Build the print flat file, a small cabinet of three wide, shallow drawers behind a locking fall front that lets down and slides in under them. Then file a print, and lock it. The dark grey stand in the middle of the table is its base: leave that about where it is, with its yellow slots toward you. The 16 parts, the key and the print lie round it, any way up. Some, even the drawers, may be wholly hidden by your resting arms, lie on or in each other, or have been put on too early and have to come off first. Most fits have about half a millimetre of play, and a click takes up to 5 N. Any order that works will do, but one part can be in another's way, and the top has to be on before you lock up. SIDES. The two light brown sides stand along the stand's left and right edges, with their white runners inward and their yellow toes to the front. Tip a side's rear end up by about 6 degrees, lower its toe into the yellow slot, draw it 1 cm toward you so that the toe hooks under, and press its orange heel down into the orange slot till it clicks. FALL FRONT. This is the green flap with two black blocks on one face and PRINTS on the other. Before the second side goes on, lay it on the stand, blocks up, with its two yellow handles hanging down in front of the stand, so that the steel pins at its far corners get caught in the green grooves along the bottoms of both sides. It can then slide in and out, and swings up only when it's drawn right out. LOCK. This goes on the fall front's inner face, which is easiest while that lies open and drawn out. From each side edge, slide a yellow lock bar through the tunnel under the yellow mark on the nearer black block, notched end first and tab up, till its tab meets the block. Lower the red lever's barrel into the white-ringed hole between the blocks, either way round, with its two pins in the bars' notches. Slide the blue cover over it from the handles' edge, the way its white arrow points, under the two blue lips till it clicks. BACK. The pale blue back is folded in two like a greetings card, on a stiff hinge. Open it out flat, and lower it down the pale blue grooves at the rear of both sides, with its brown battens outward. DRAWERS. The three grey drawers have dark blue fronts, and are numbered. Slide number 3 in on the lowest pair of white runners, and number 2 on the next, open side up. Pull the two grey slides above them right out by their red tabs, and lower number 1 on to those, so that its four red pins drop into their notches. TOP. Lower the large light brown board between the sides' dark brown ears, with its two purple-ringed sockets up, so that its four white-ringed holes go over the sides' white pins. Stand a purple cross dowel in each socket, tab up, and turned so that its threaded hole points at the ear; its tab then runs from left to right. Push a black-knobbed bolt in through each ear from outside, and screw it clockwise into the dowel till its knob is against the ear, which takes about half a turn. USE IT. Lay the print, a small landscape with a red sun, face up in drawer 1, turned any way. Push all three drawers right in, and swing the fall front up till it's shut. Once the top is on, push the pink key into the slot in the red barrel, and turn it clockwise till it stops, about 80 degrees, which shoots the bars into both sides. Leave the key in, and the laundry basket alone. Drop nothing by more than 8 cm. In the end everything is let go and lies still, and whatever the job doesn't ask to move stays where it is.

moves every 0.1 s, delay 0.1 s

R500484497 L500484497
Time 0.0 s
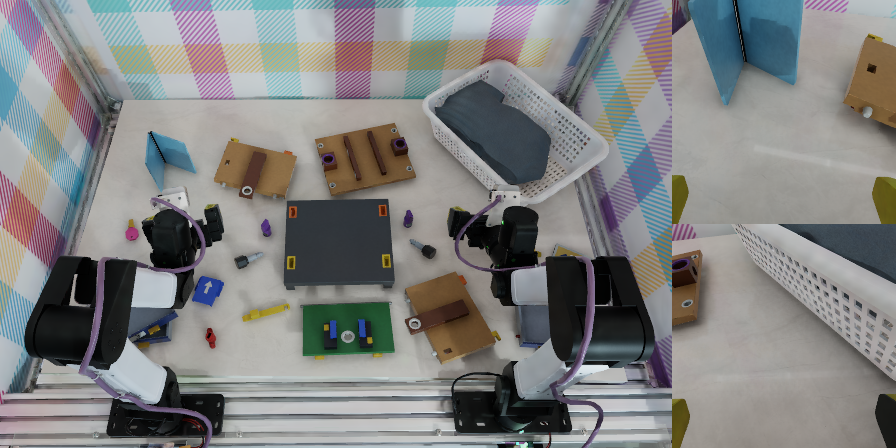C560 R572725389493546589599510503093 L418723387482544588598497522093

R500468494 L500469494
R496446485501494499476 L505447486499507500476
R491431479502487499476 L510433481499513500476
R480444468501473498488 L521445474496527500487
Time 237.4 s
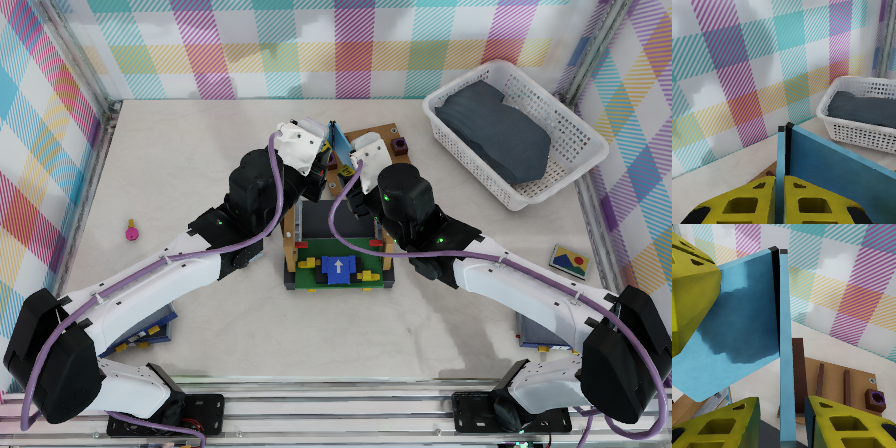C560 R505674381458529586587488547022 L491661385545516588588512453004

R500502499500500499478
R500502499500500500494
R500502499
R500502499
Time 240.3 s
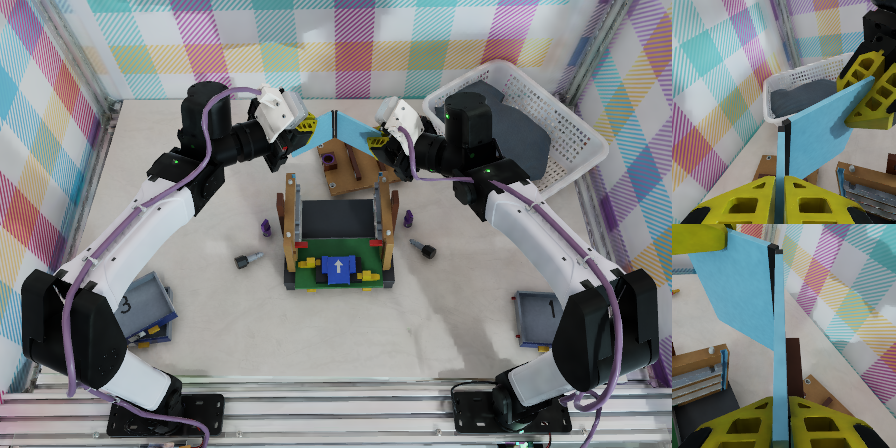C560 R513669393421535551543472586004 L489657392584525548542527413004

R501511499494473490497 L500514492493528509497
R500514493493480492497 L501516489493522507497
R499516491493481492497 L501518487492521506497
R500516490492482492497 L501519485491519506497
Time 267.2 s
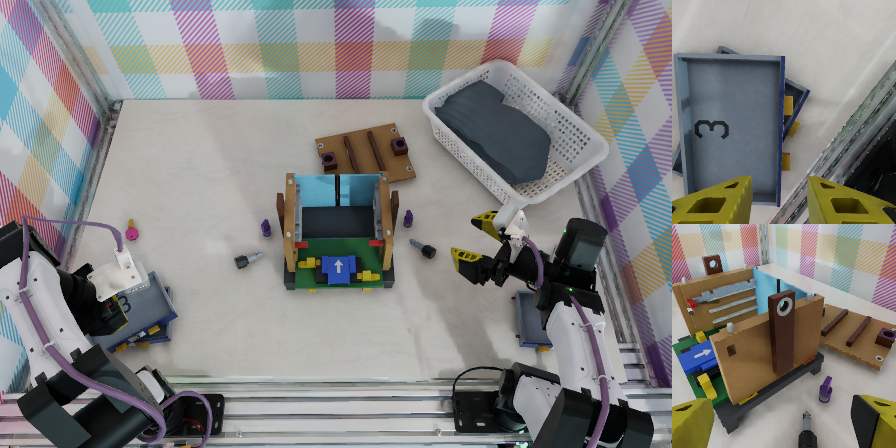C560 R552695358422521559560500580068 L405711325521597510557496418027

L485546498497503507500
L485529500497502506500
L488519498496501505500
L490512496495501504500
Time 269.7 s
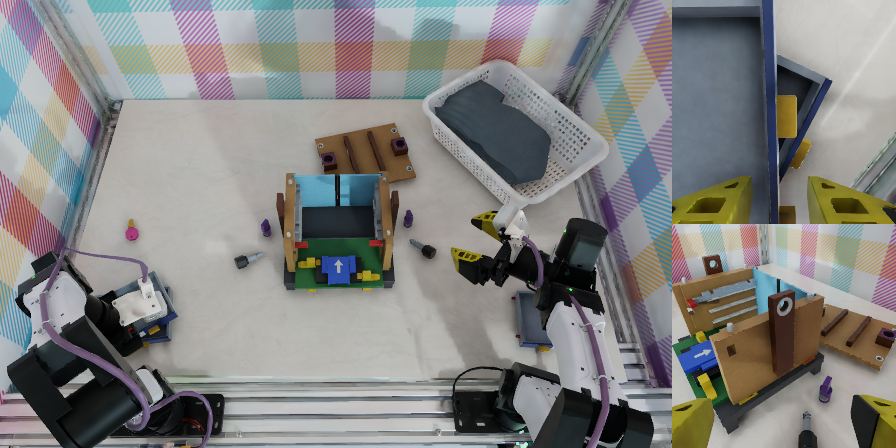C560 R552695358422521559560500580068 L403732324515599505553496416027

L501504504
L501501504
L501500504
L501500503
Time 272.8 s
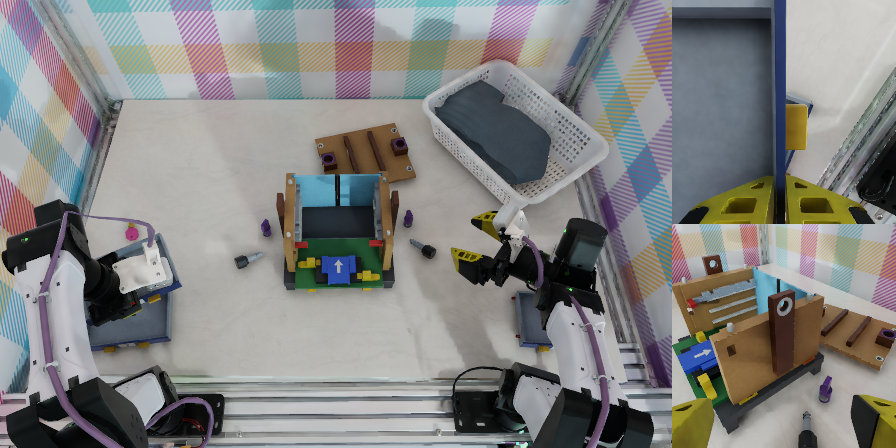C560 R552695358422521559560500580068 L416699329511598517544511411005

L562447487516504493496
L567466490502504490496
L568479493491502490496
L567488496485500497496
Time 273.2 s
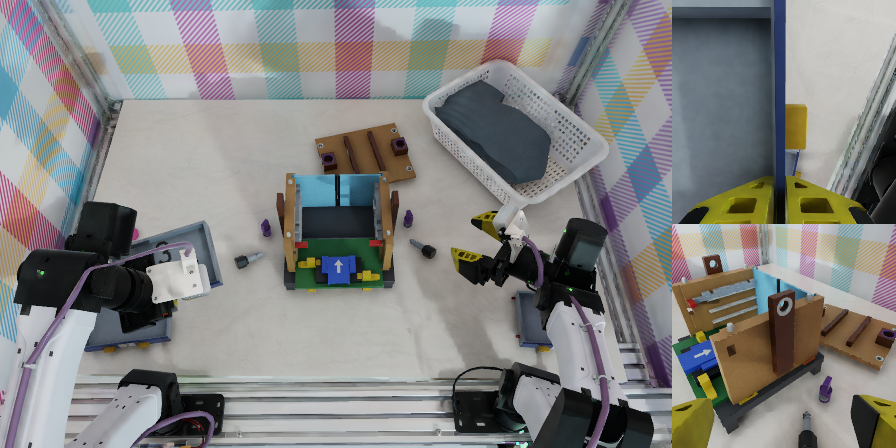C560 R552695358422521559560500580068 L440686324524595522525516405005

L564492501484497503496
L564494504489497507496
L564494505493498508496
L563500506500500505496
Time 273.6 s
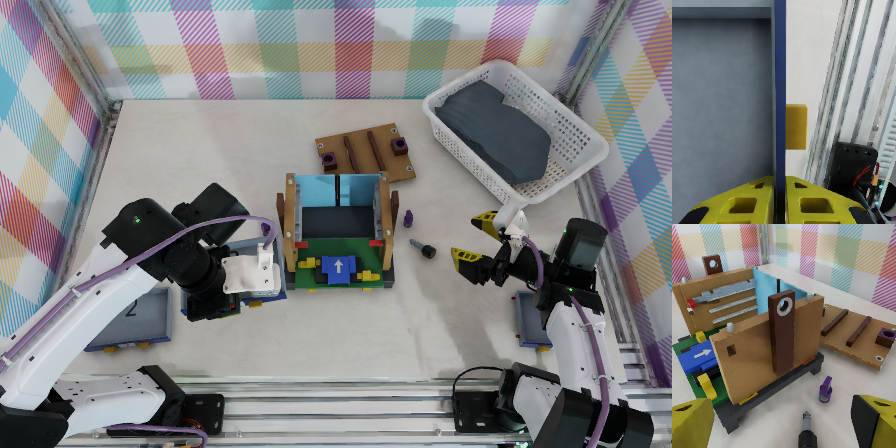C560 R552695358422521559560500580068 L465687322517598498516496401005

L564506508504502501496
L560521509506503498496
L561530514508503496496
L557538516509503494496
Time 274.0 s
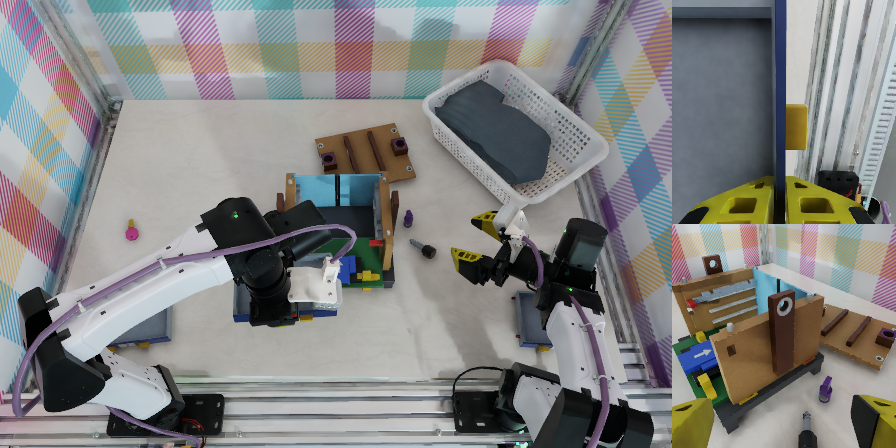C560 R552695358422521559560500580068 L483694320512599494509492401005

L552546515508504495496
L543542515508503495496
L538535516508502494496
L529525517508501494496
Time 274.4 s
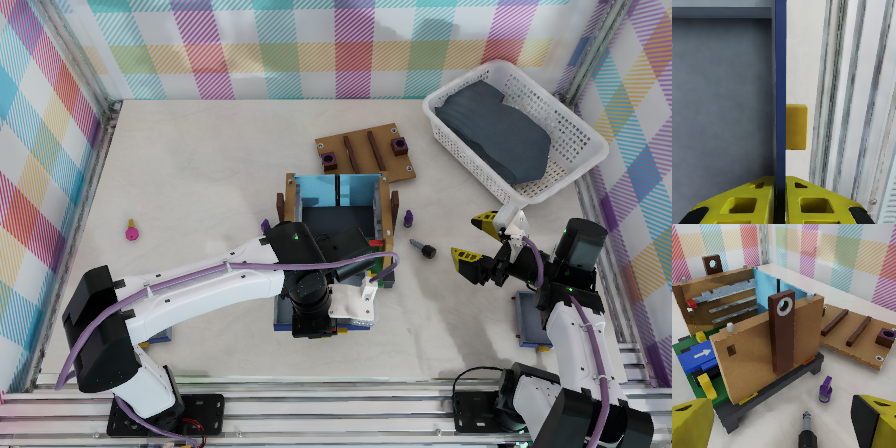C560 R552695358422521559560500580068 L495710320511599493503493400005

L522519517508500494496
L515517517507500495496
L510517518507500496496
L508513522506500497496
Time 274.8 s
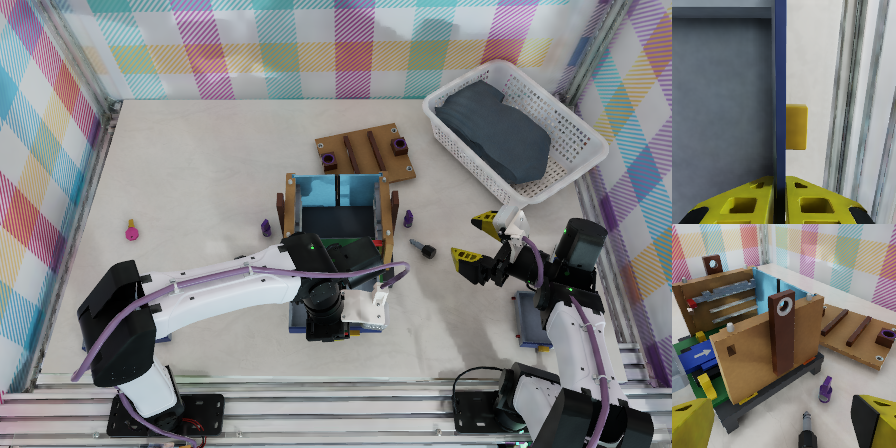C560 R552695358422521559560500580068 L498716322514599495503494400005

L507509527506500497496
L506503525506500497496
L505500521506501498496
L505497515506502498496
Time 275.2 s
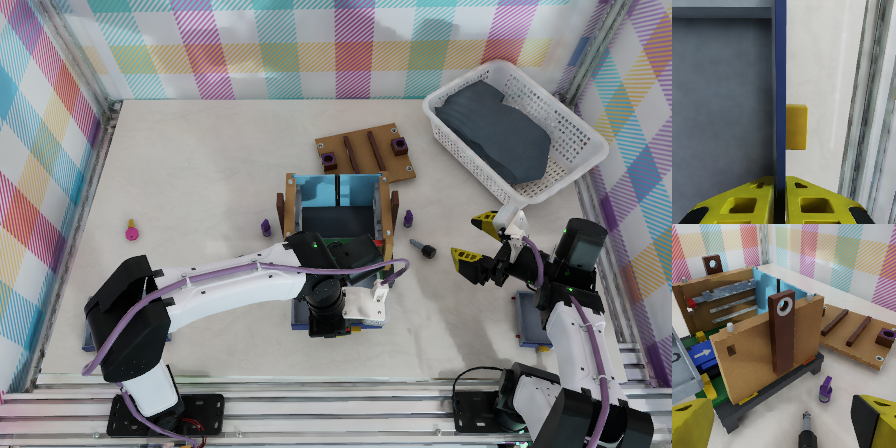C560 R552695358422521559560500580068 L499719325514599495504495400005

L506497513506502498496
L506496513506501498496
L506496513506501498496
L506496512505500498496
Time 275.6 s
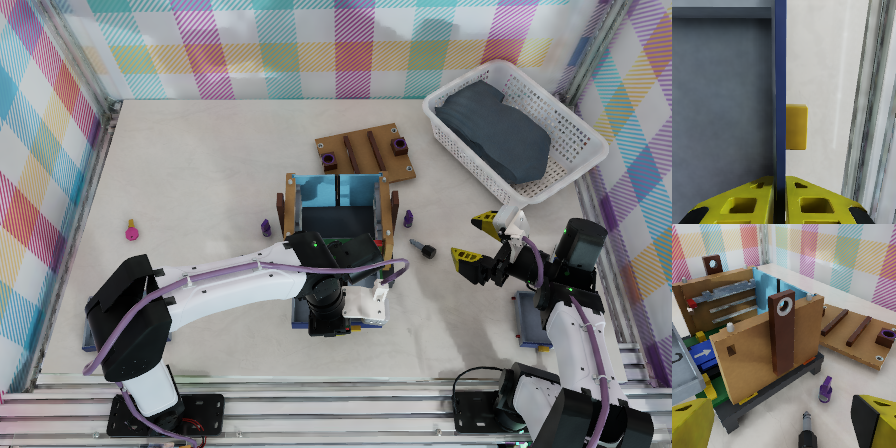C560 R552695358422521559560500580068 L499719326514599496503496400005

L505496510504500498496
L504496507503500498496
L502497504
L501499501
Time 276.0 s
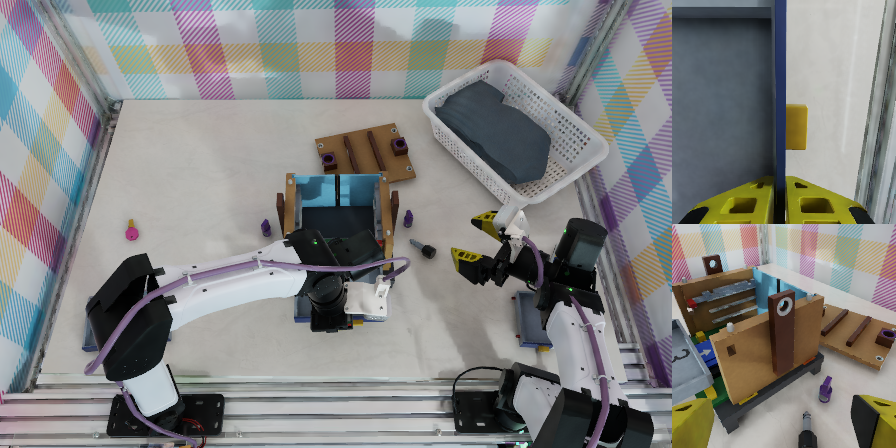C560 R552695358422521559560500580068 L500719328516599500502500400005

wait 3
L500499503
L500499506500499499496
L500499506
L500501506
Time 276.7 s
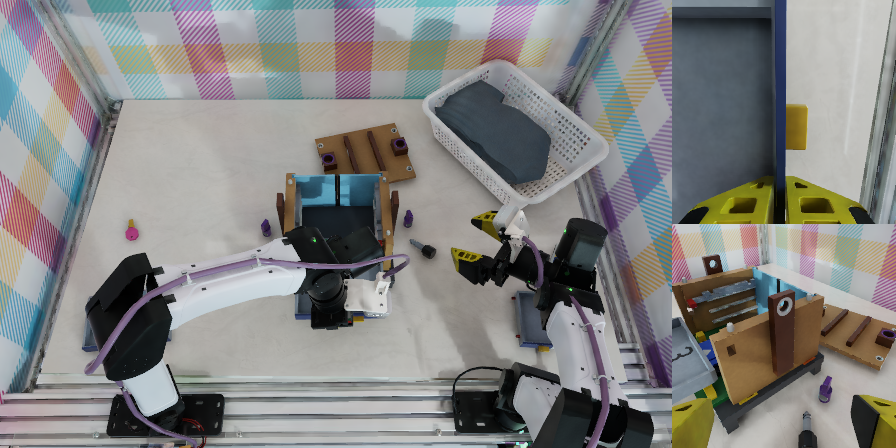C560 R552695358422521559560500580068 L500718330517599501503500400005

L500501505
L500502506500501500496
L499502507
L500502504
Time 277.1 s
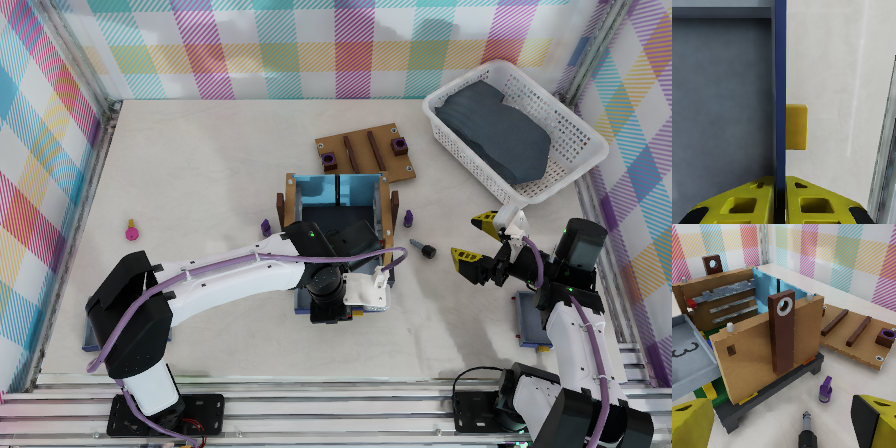C560 R552695358422521559560500580068 L500718332517599502503501400005

L501502502
L501502499
L500503498
L500503498
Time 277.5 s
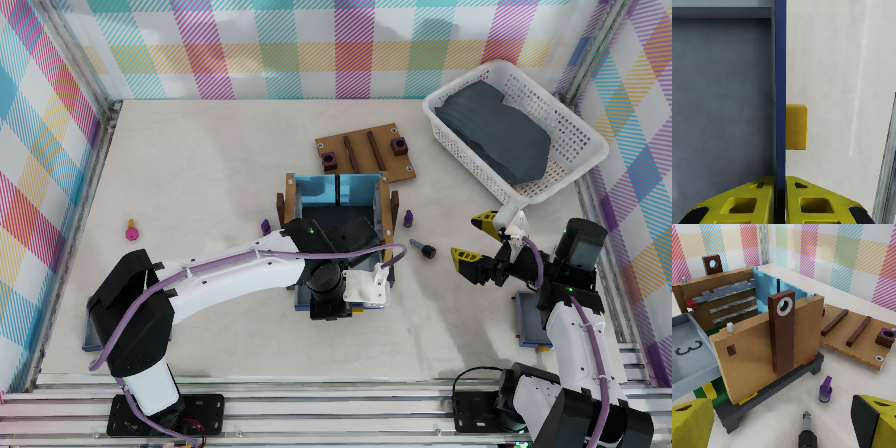C560 R552695358422521559560500580068 L500718333517599502503501400005

L500503498
L500502498
L500502498
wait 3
L500501501
L500502503
L501503505
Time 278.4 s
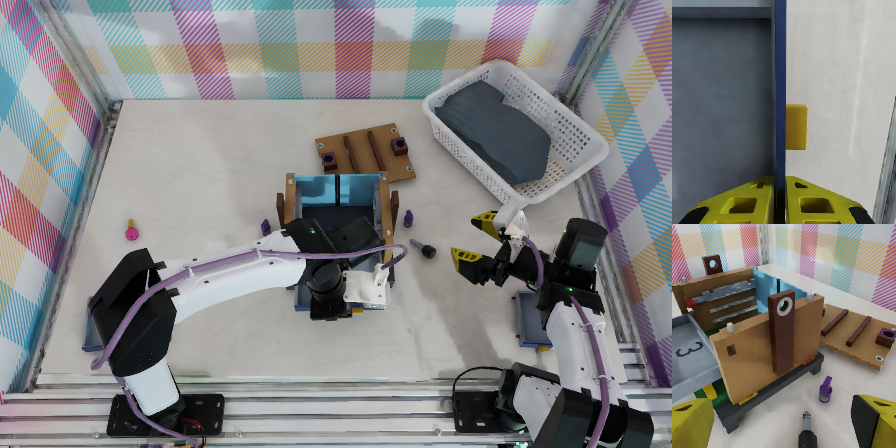C560 R552695358422521559560500580068 L500719333516599501503501400005

L501502507
L502501509
L502500510
L502500510
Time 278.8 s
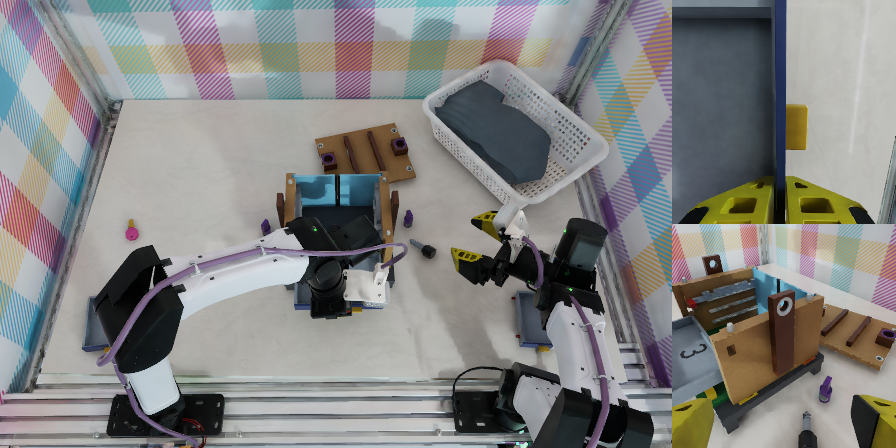C560 R552695358422521559560500580068 L500720335515599501503501400005

L501500509
L501500509
L501500508
L501500506
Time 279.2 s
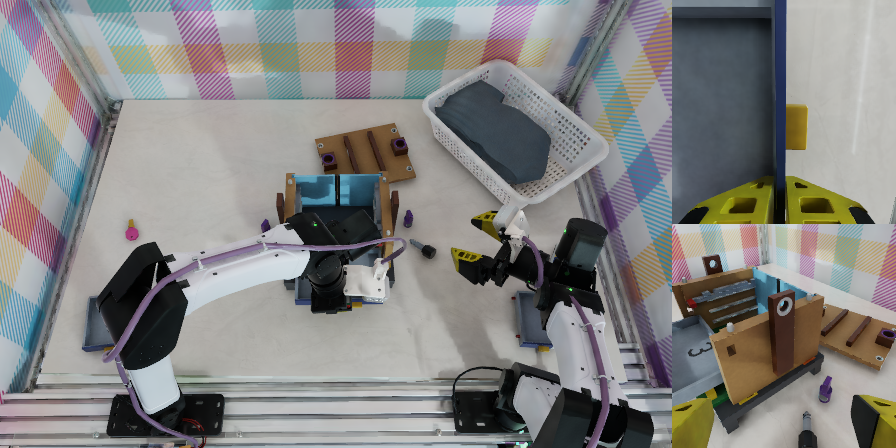C560 R552695358422521559560500580068 L500721337516599502503501400005

L501499504
L501499502
L501498501
L501498501
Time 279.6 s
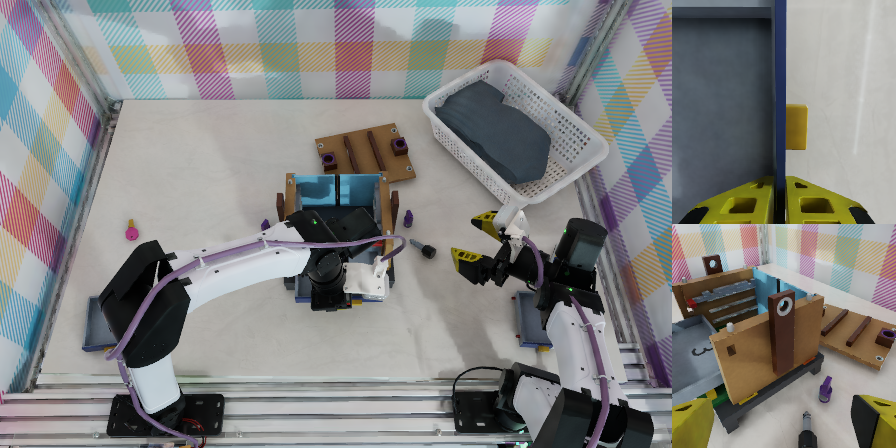C560 R552695358422521559560500580068 L500721338516599502502501400005

L501498501
L501499501
hold
hold
hold
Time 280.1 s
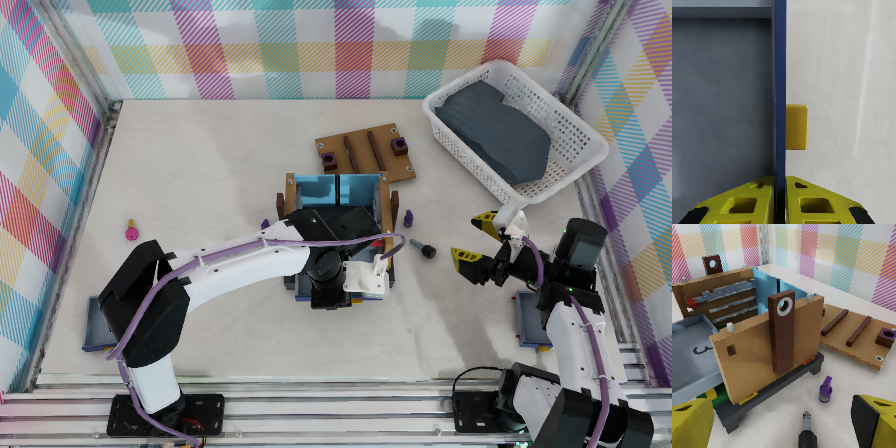C560 R552695358422521559560500580068 L500721339516599502503501400005

hold
L501500502
L501500506
L500501509
L500501510
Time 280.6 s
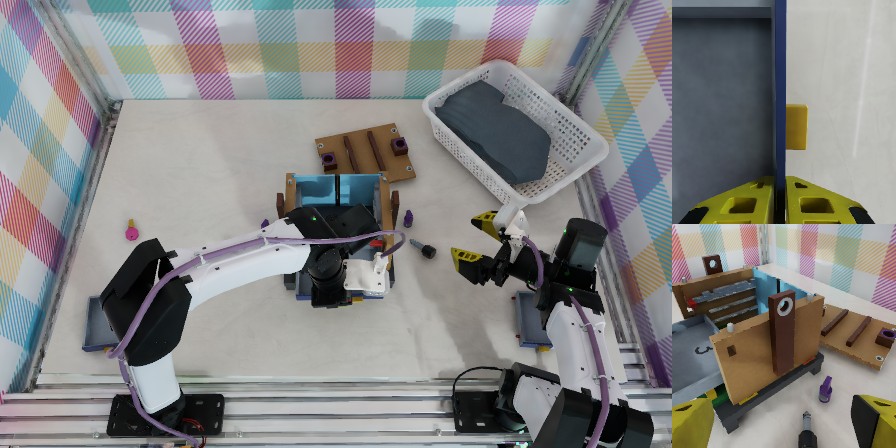C560 R552695358422521559560500580068 L500721340517599502503501400005

L500502506
L500503503
L500499500
L500496501
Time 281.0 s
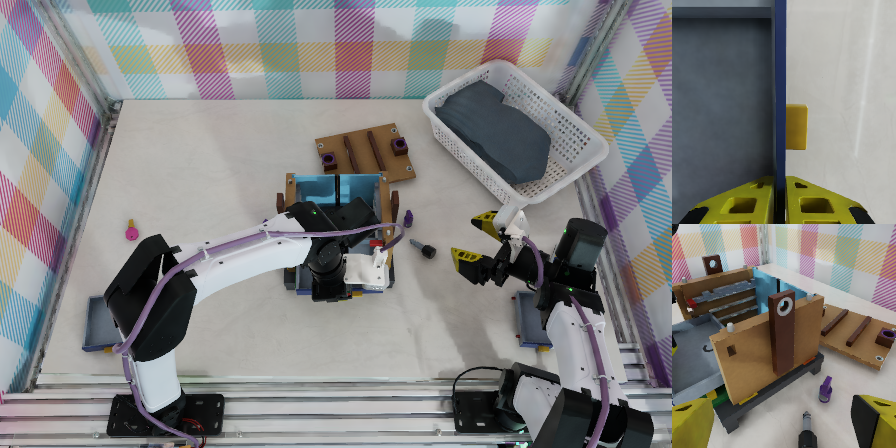C560 R552695358422521559560500580068 L500721342517599501503501400005

L500495503
L499497505
L498499506
L498499507
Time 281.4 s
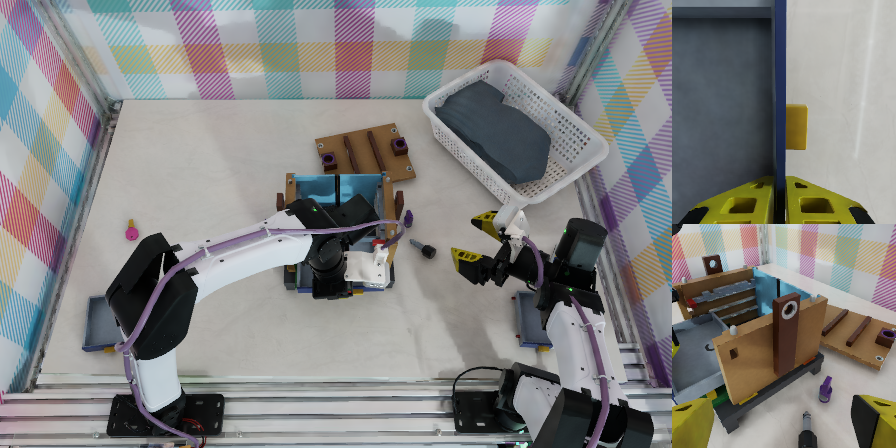C560 R552695358422521559560500580068 L500721344517598501503501400005

L498499507
L498499506
L497499503
L498499501
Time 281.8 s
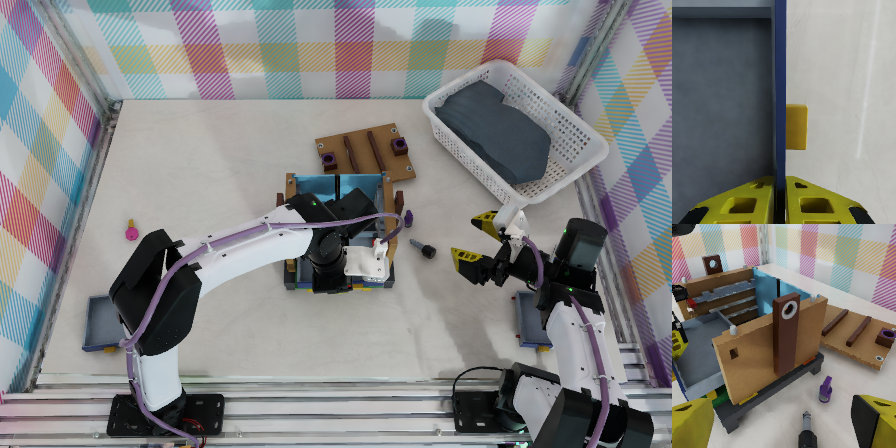C560 R552695358422521559560500580068 L500721346517598502503501400005

L498499499
L498499499
L498499498
L498499498
L498499499
L498499499
L498499499
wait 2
L500499502
L499499505
L500499508
L499500510
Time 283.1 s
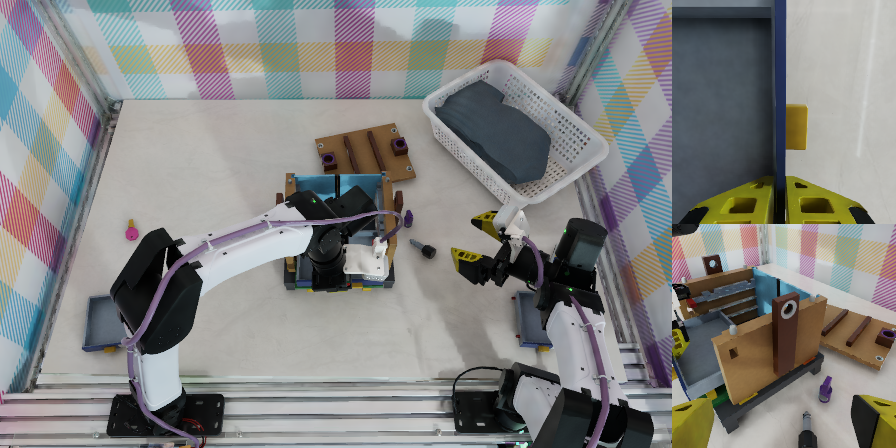C560 R552695358422521559560500580068 L500721347517599500502500400005

L499500508500499500514
L499500505500499500508
L500501502500499500505
L499504499
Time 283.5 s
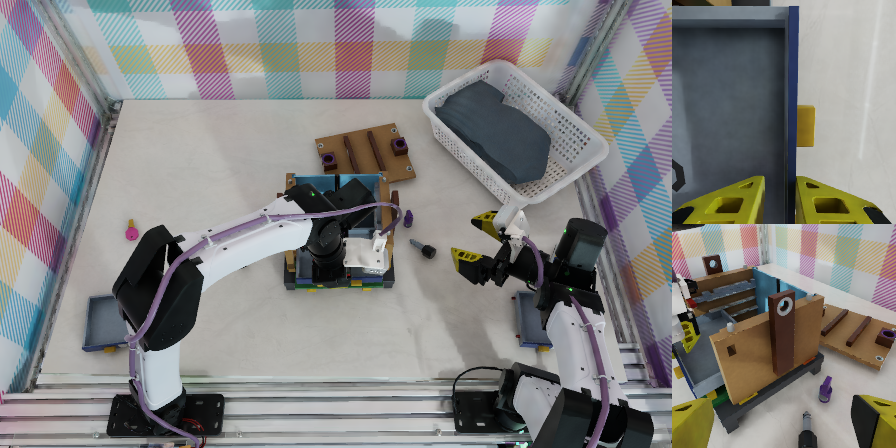C560 R552695358422521559560500580068 L500719349518598502503501400012

L498505499
L498505498
L498505498
L498504504499500494500
L499502510499500486500
L500501517499500483500
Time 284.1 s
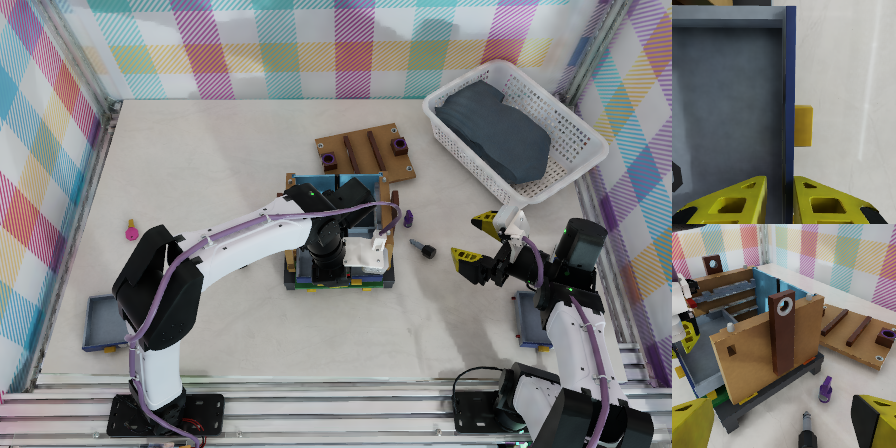C560 R552695358422521559560500580068 L499722350520598499504498400012

L505492523502501481500
L506491532506501486500
L505491541508501490500
L505492546509500493500
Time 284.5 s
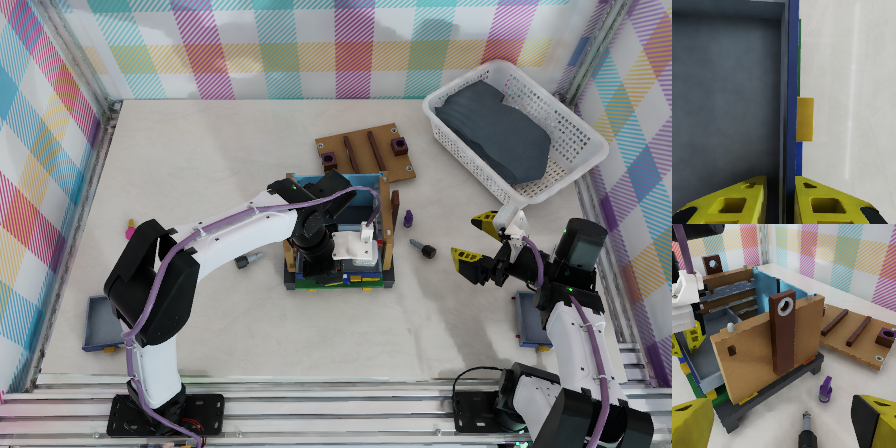C560 R552695358422521559560500580068 L498721354532595495504493400012

L507493542507501495500
L507496532505502497500
L506496524503502497500
L504496519502502498500
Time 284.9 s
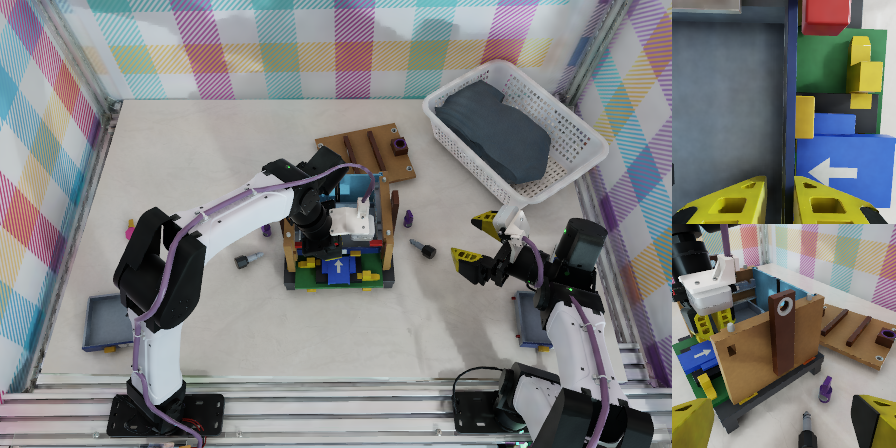C560 R552695358422521559560500580068 L499721366535594500505498400012

L503497516
L502497510
L501498505
L501498500
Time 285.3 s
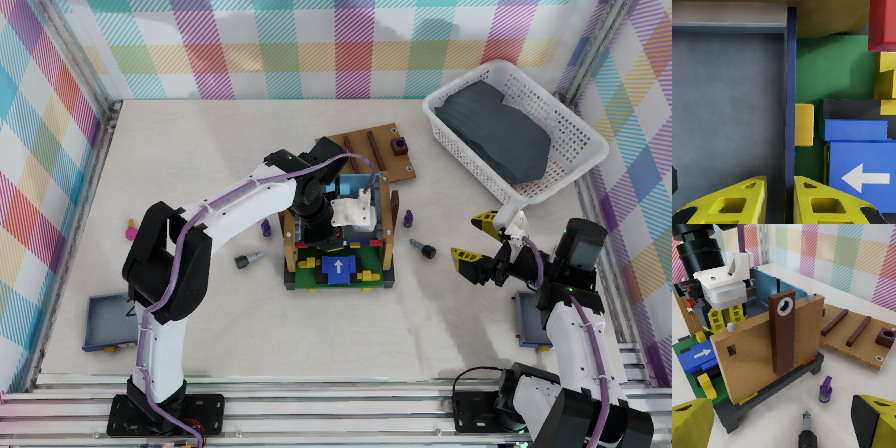C560 R552695358422521559560500580068 L500720369535594500503499400012

L501498496
L501498496
L501498496
L501488497
L501479497
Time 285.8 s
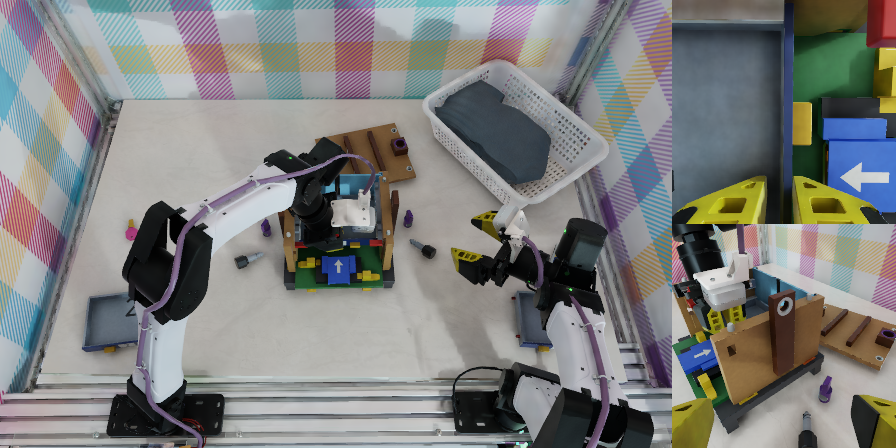C560 R552695358422521559560500580068 L499721369535594499503498400012

L501472498
L502465500
L501469499
L500476498
L500481497
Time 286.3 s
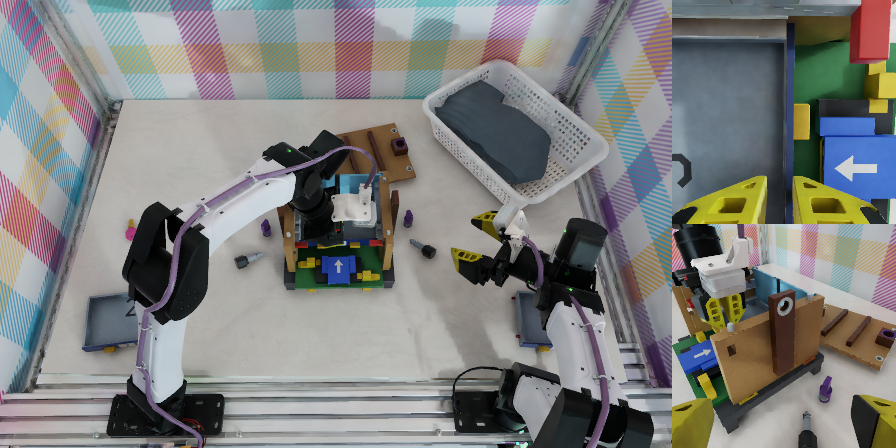C560 R552695358422521559560500580068 L500716369535594499503498400012

L500481498
L500481498
L500482499502500498500
L500487500
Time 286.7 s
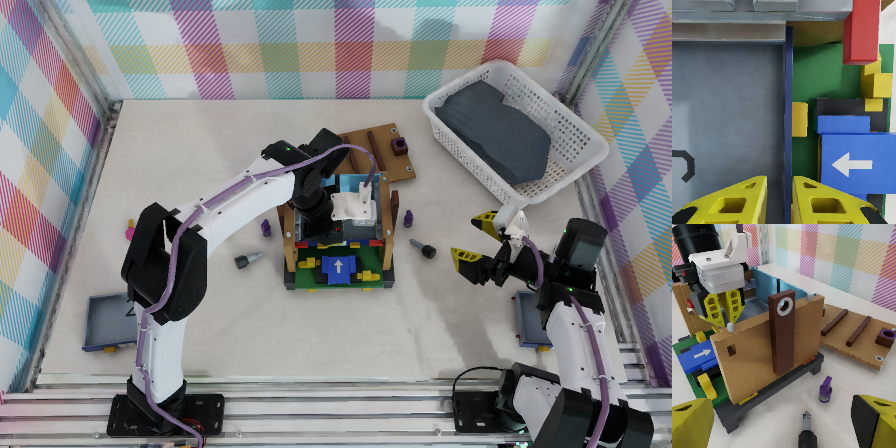C560 R552695358422521559560500580068 L499714369535594500503499400012

L501493500
hold
L500503499
L500503500
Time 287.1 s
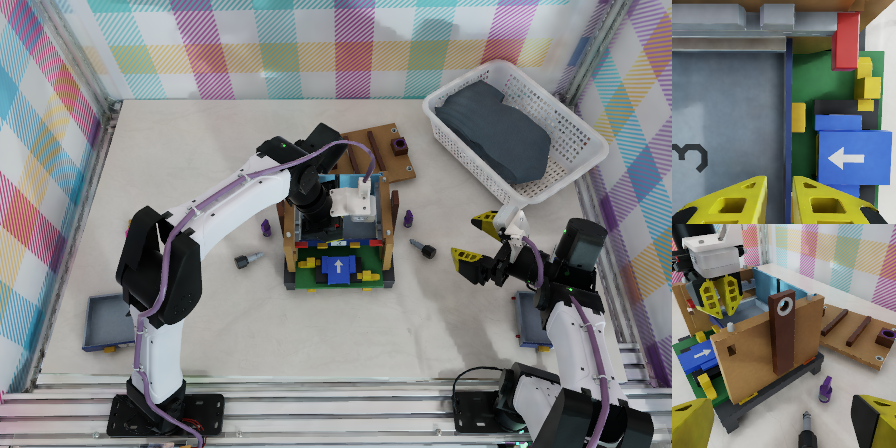C560 R552695358422521559560500580068 L499711369536593501503500400012

L500503500
L501503500
L501503500
L501503500
L500503500
L500503500
L500503500
L491491495499500501504
L482479490498500502500
L469461484497500503500
L459443481498500503500
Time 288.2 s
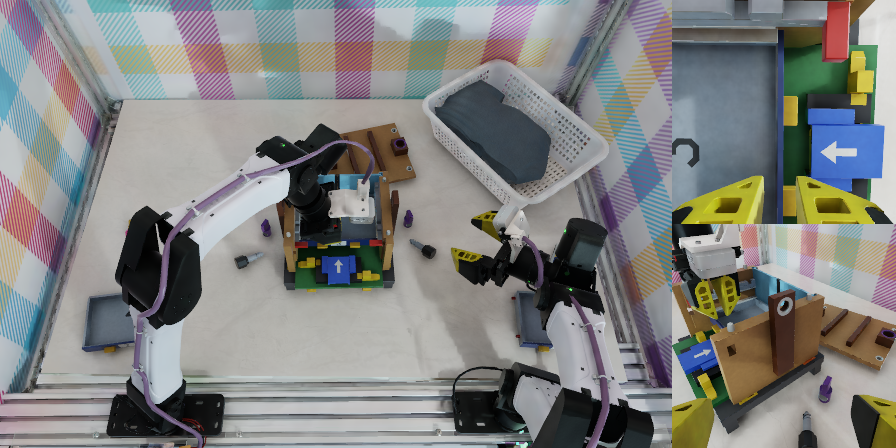C560 R552695358422521559560500580068 L497709366534594498503497400016

L449434478499499504500
L442438473499500505500
L434454466496500508500
L428469462494501510500
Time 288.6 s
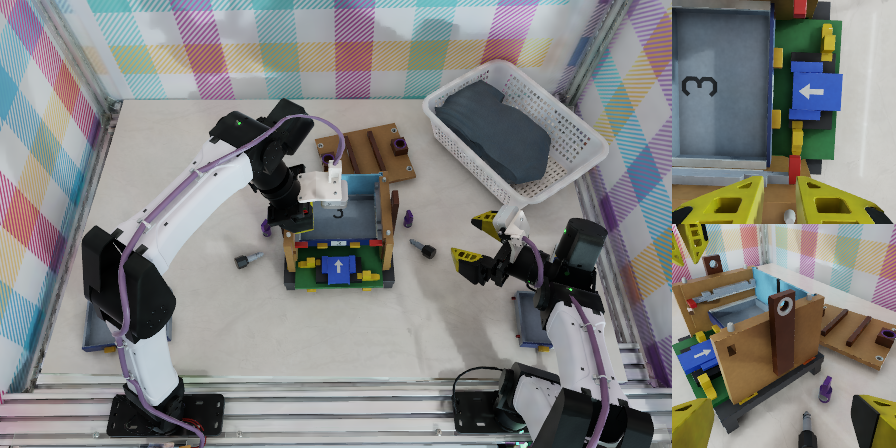C560 R552695358422521559560500580068 L482689362533594501507499400016

L424483461498501510500
L422493460502501509500
L421501459505501510500
L422503464508501510500
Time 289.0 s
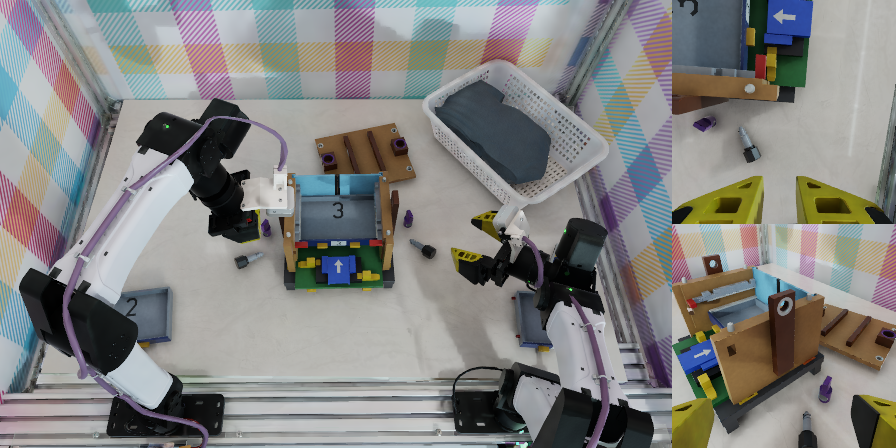C560 R552695358422521559560500580068 L459684351529596503511500401016

L424505467510501512500
L424507468511502514500
L425511468509502517500
L426515467506502519500
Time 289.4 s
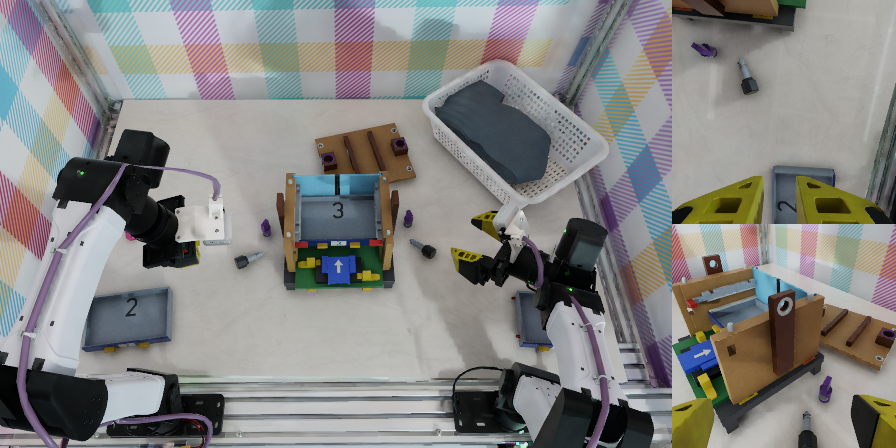C560 R552695358422521559560500580068 L436683342521596518516514402016

L431529468495503519500
L435541468484504517500
L446555470472506510500
L453564472465508504500
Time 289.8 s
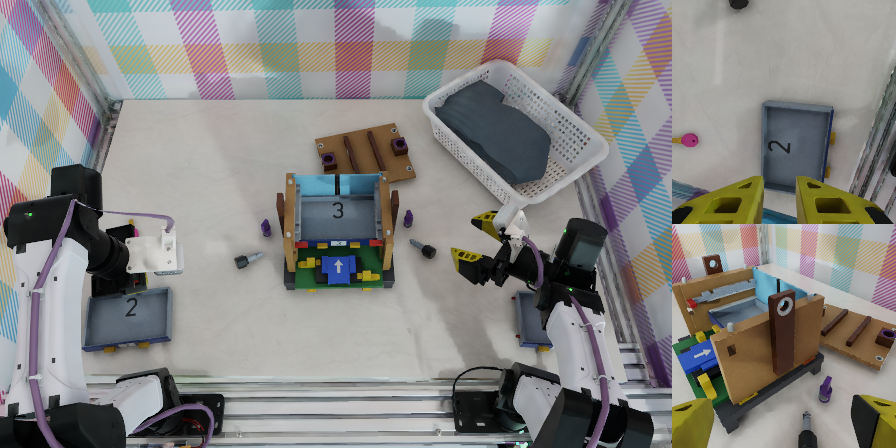C560 R552695358422521559560500580068 L415692334508599512520510403016

L460568475473508503500
L462571477483507504500
L464563482494507507500
L464555489499506508500
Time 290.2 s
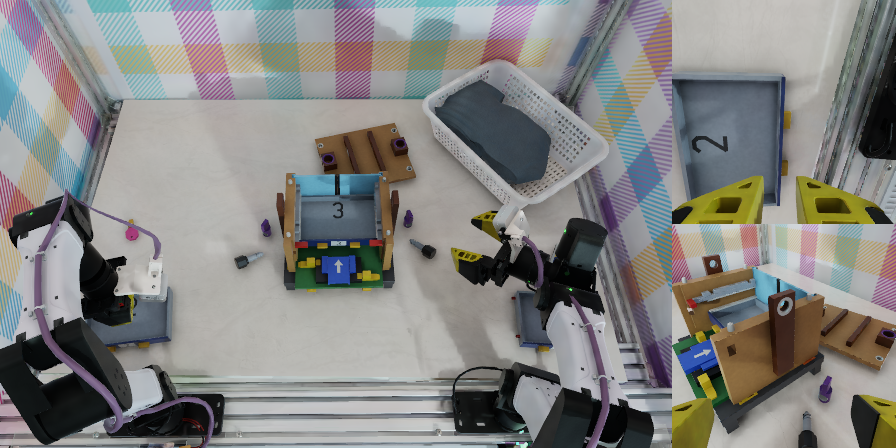C560 R552695358422521559560500580068 L406715325511598486518484403016

L469545495500506508500
L473538496499506507500
L481525498499506506500
L486515497498504505500
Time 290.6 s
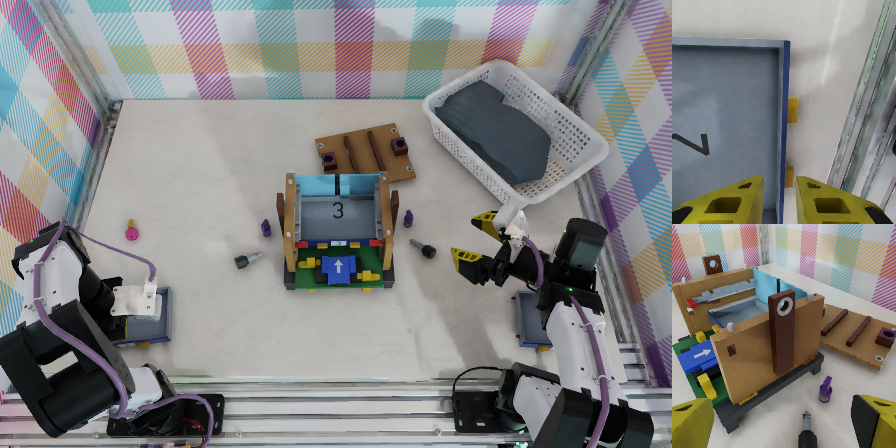C560 R552695358422521559560500580068 L400726325507599489517488402016

L491509495497503504500
L494507492495503503500
L495507490494502502500
L496507489494502502500
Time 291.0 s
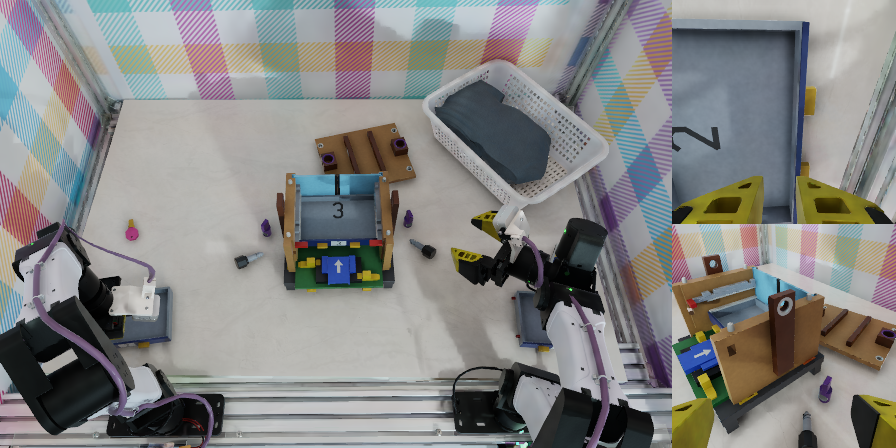C560 R552695358422521559560500580068 L398727326504599490515490402016

L497506491495501501500
L498504493497501501500
L499501497
hold
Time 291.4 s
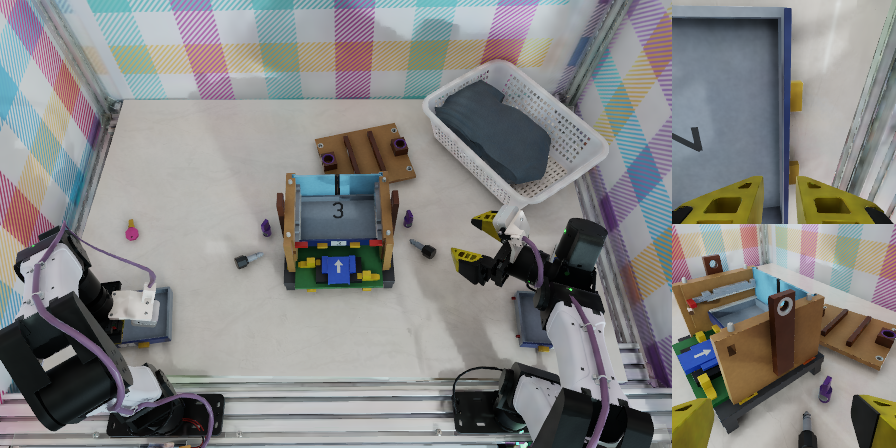C560 R552695358422521559560500580068 L397728324503599486514486402016

hold
hold
hold
L501508499
L501515498
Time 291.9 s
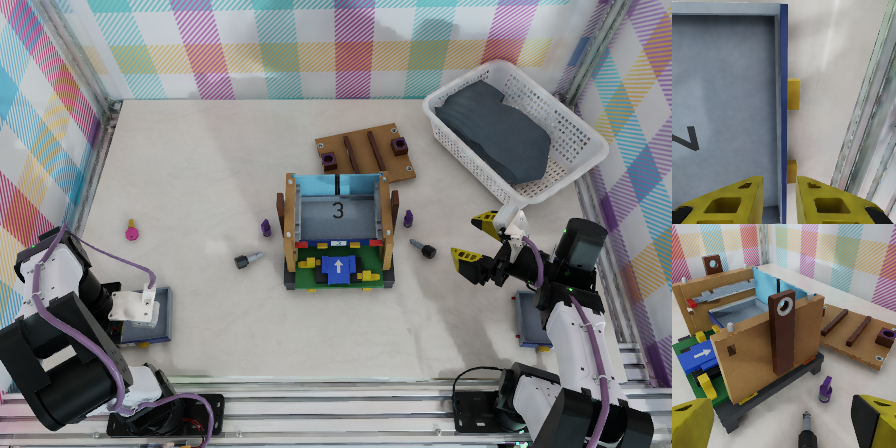C560 R552695358422521559560500580068 L397728324503599486514486402016

L501519498
L499518500
L498511503501500502500
L497509503
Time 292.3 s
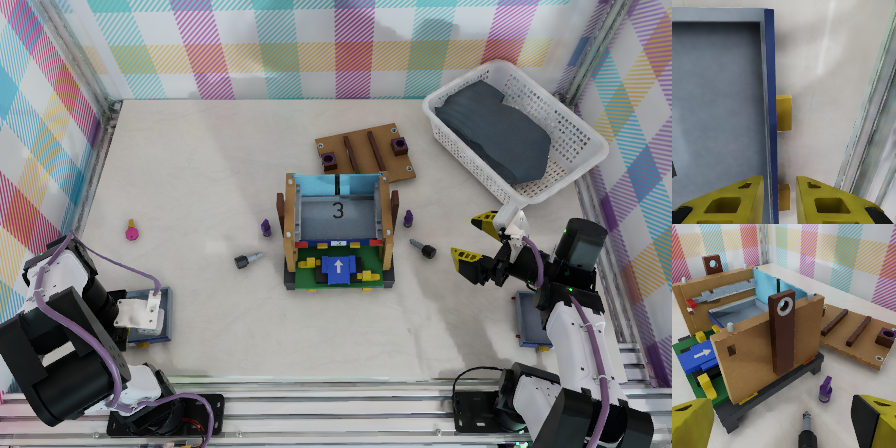C560 R552695358422521559560500580068 L398734322504599484514484402016

L498508503
L499510501
L499510501
L499510501
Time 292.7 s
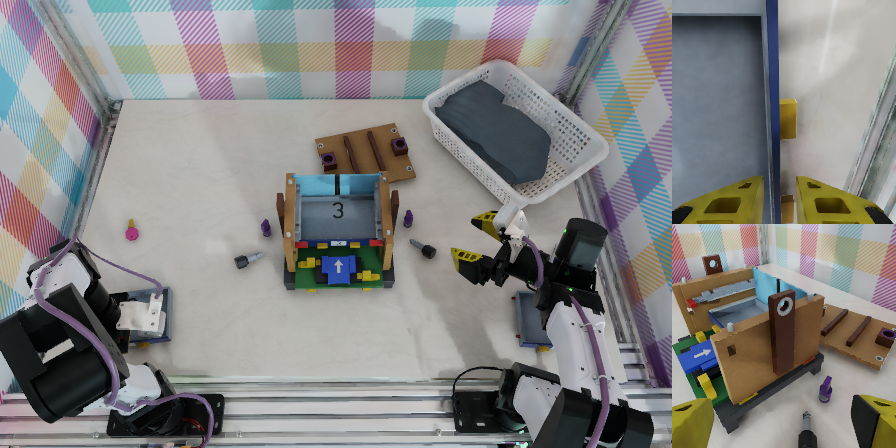C560 R552695358422521559560500580068 L398737321503599484514484402016

L499508502
L499505502
L499503503
L499501502
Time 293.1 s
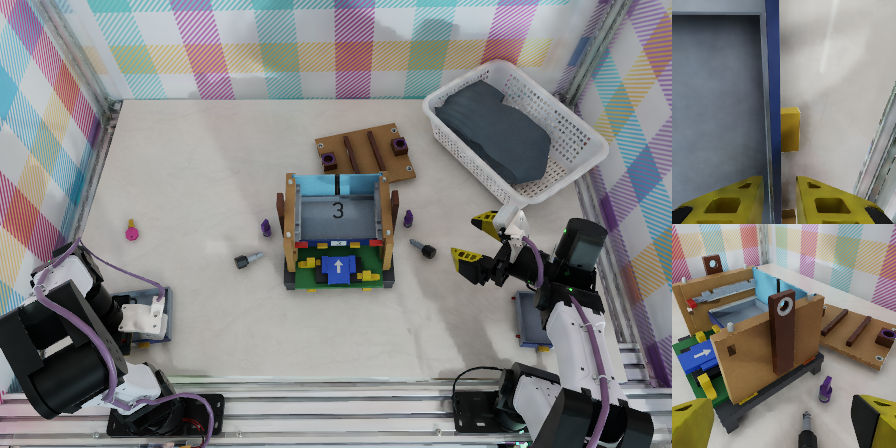C560 R552695358422521559560500580068 L398738322502599485514485402016

hold
hold
hold
L500501501500500500484
L500501501500500500484
